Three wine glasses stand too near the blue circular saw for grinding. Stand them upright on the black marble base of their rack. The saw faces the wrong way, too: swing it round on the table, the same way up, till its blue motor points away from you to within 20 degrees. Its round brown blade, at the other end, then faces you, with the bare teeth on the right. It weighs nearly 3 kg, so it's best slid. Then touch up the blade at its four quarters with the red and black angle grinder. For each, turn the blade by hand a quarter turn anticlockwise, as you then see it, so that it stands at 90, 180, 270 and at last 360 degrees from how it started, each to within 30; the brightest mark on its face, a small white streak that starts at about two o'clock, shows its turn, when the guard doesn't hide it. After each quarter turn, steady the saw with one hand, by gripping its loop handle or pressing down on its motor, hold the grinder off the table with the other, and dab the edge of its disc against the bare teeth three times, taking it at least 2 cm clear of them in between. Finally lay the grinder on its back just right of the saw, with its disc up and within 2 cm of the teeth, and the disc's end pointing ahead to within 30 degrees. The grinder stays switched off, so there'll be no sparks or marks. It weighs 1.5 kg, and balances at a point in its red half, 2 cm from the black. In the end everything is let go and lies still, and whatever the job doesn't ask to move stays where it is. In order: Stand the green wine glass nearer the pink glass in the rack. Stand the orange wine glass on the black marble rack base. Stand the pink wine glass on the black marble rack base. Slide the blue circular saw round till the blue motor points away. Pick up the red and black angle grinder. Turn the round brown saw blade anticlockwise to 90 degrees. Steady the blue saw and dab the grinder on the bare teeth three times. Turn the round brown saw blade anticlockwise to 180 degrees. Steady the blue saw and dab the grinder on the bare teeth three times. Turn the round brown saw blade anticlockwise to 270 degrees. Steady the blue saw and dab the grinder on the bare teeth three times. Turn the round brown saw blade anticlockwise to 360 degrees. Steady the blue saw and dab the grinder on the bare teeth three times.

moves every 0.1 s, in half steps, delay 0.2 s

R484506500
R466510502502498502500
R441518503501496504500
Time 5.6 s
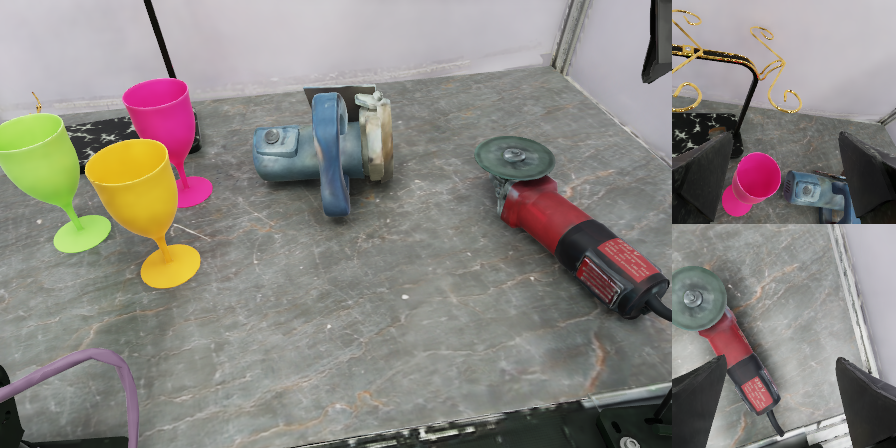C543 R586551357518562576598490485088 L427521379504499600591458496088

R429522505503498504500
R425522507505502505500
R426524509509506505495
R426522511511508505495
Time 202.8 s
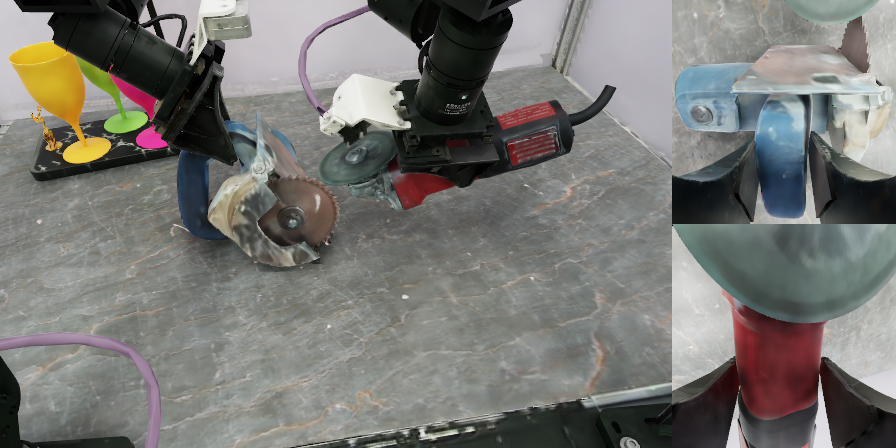C543 R531584364489595530490469595062 L468580372574566512515500401038

R544488485500506502490 L500510500
R545496481498506500490 L500510500
R547502480496506498490 L500510500
R545504477494506497490 L500510500
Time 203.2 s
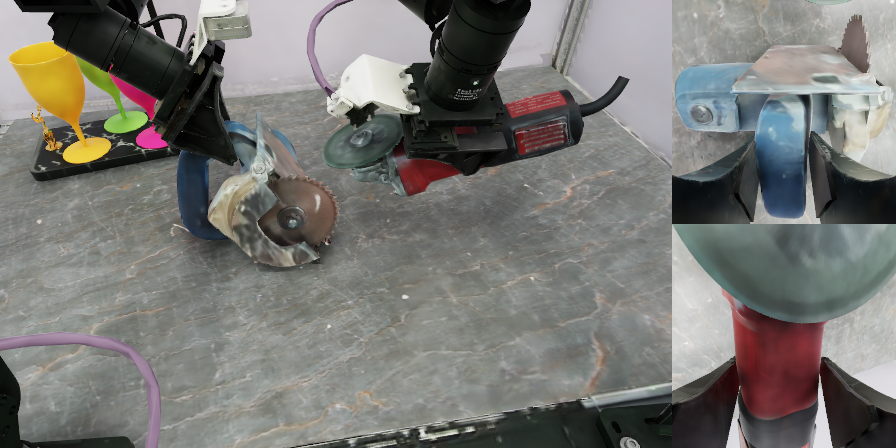C543 R533580365487593533493465594062 L468580372574566512515500401038

R543502477494504497490 L500510500
R539504479496504498490 L500510498
R533506478 L500510498
R529510477494502497490 L500510500
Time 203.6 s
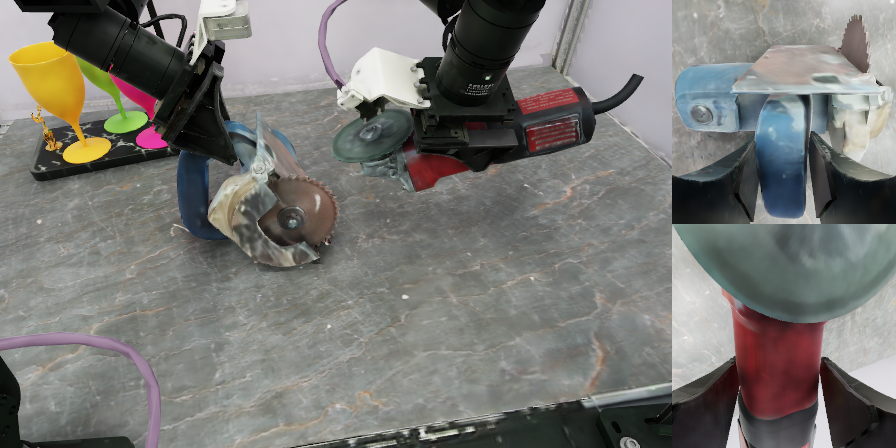C543 R535579365487593534495465594062 L468580372574566512515500401038

R527512479494502497490 L500510498
R527512481494502497490 L500510500
R527512481494502497490 L500510500
R522510483494500497490 L500510500
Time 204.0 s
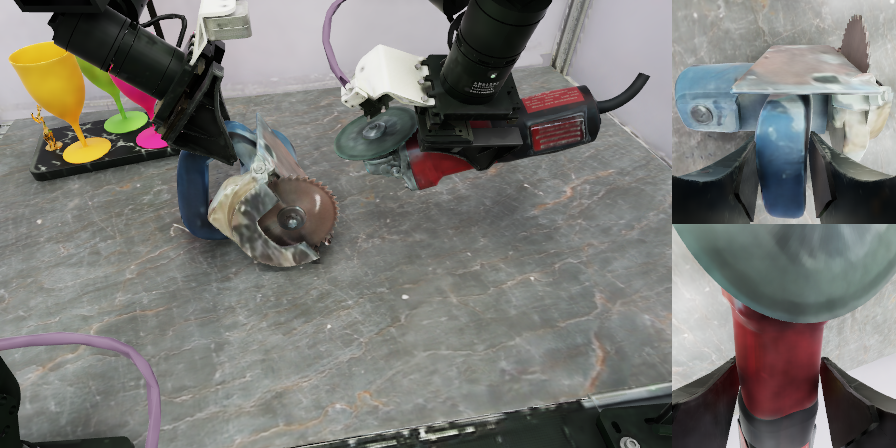C543 R536578365487593535496465593062 L468580372574566512515500401038

R514506488 L500510498
R505502495 L500510500
L500510500
R496502500 L500510500
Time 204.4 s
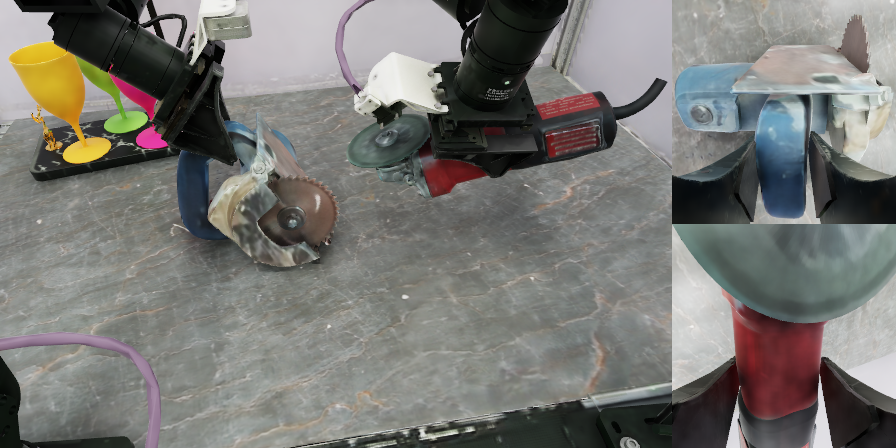C543 R540579362489594533497466594062 L468580372574566512515500401038

R496502500 L500510500
R492506497 L500510498
R488510497496496500490 L500510500
R487514494494496499490 L500510500
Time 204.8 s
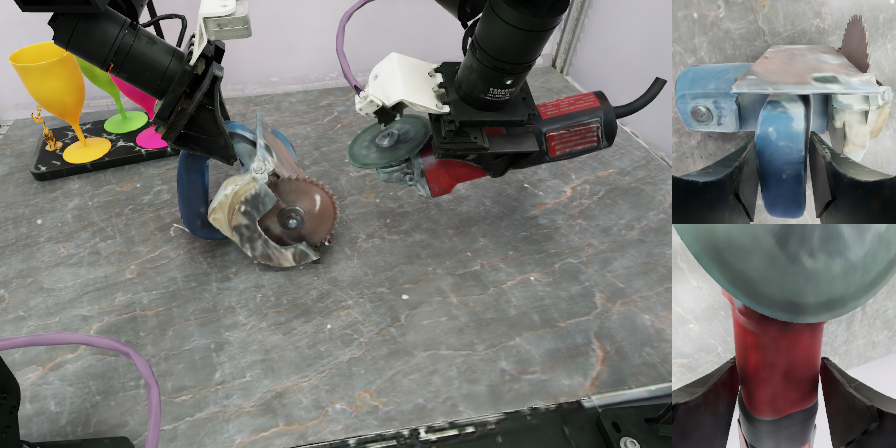C543 R540579362488594533496466594062 L468580372574566512515500401038

R483518492492494497490 L500510498
R481522492492494497490 L500510500
R481526492491494495490 L500510500
R477530491489492495490 L500510498
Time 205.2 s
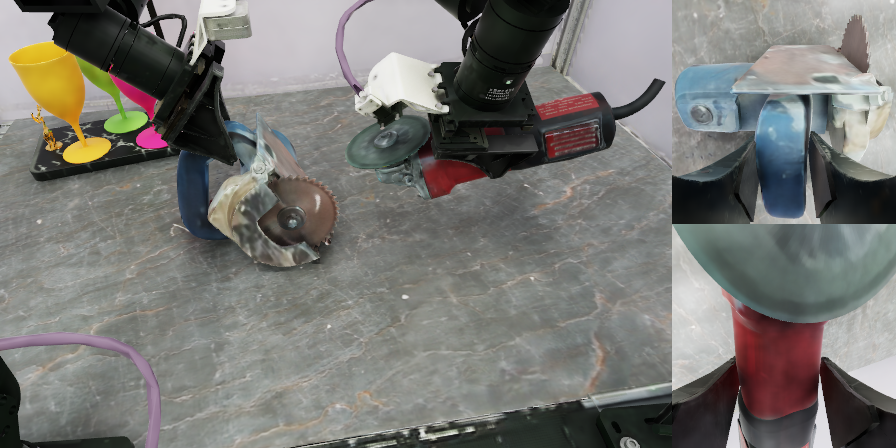C543 R539579362488594532495467594062 L468580372574566512515500401038

R475534491489492495490 L500510500
R477534491487492494490 L500510500
R475532493489492495490 L500510500
R472530497491492495490 L500510500
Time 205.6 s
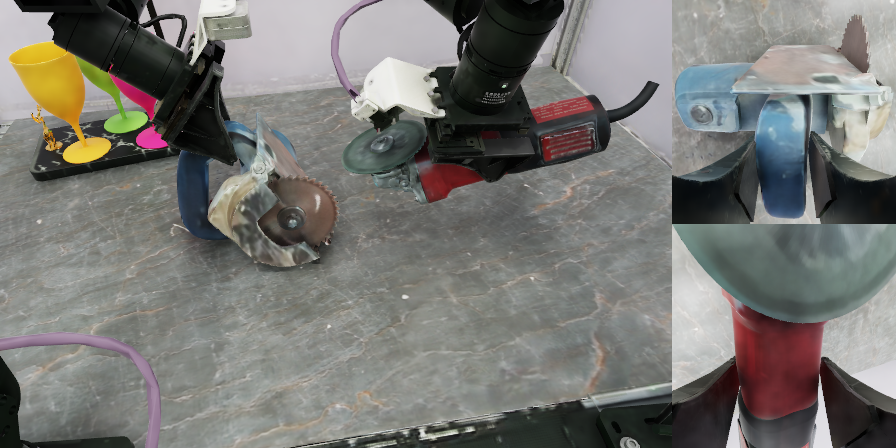C543 R538580361487594531494469595062 L468580372574566512515500401038

R474526497491494495490 L500510498
R472524499493494495490 L500510500
R469522502493494495490 L500510500
R469518504495494495490 L500510500
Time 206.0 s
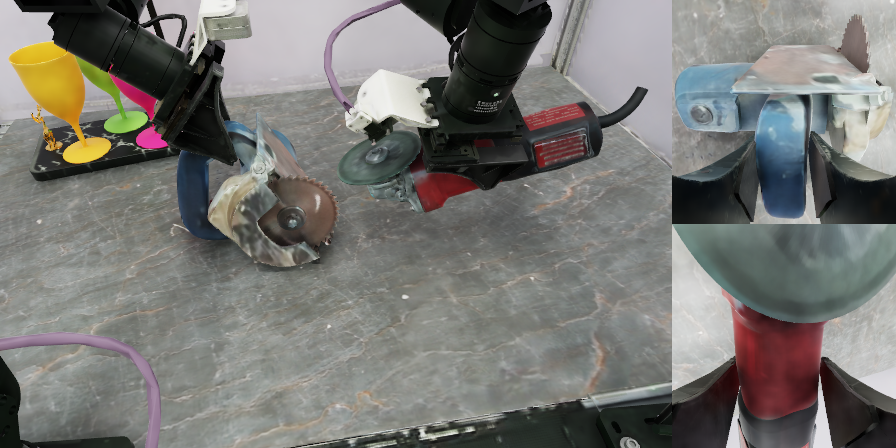C543 R537582361488595528491471595062 L468580372574566512515500401038

R467516506495494495490 L500510500
R465514508496494498490 L500510498
R467508510 L500510500
R464506512498494498490 L500510498
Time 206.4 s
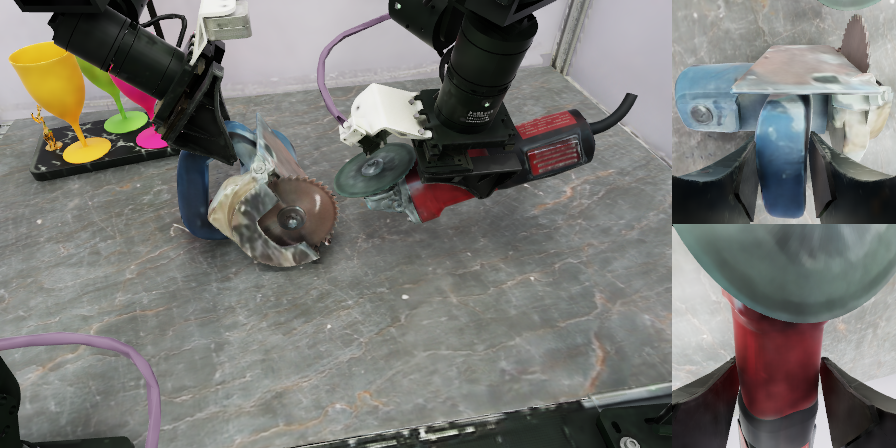C543 R536585360490596525489474596062 L468580372574566512515500401038

R458508511496494498490 L500510500
R458510511496494498490 L500510500
R500500500500500500490 L500510498
R500500500 L500510500
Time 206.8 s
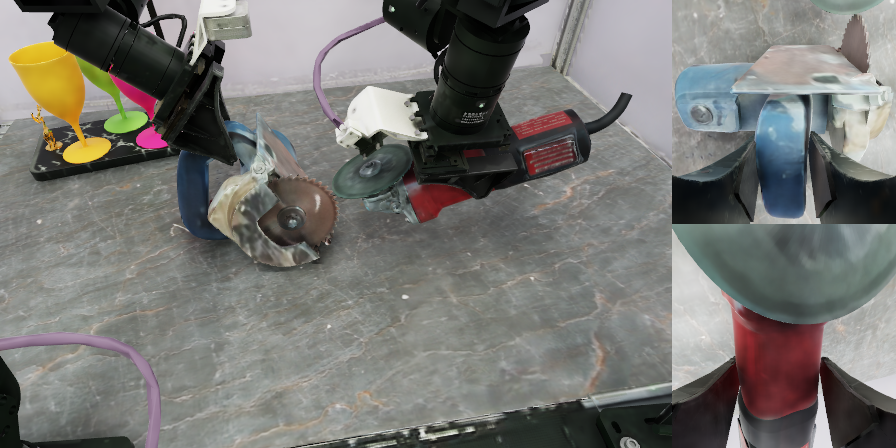C543 R535586360491596525488474596062 L468580372574566512515500401038

L500510498
R496500498 L500510500
R509492495500502502490 L500510500
R521486495502504502490 L500510500
